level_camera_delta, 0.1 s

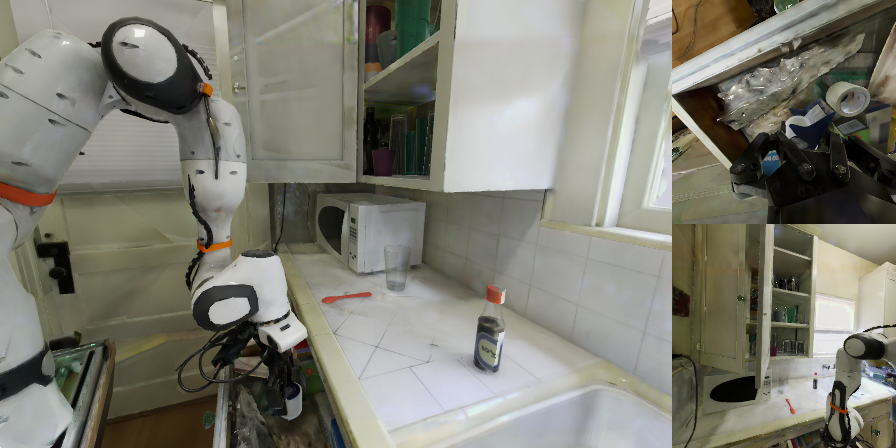R -112 505 522, 12 99 0, 6 0 100, 60. Camera 390, 0 20 98, 100 0 0

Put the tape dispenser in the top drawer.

R511525500501501500461
